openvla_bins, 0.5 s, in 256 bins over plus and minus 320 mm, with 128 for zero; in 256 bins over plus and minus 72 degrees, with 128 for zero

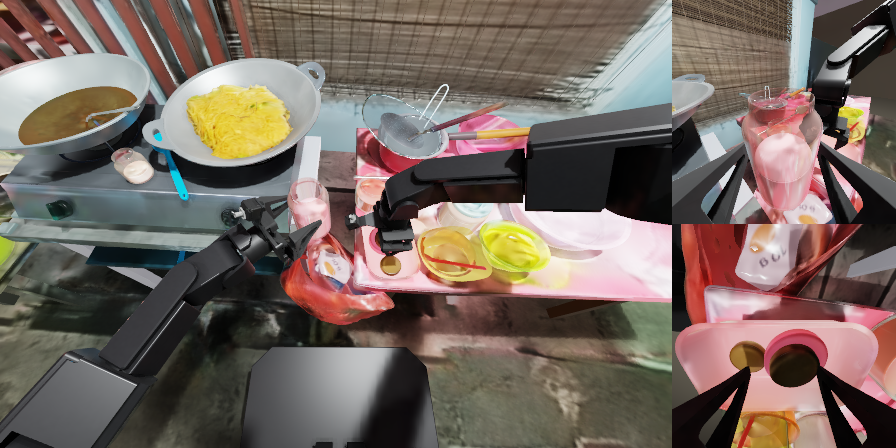R 125 36 618, 0 53 85, -8 -84 53, 75. L -62 -25 497, 76 -55 34, 64 66 -38, 76. Base. Camera 491, 1 -51 -86

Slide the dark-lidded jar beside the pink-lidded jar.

129 97 80 127 128 128 198 132 127 129 127 128 127 140 128 128 128
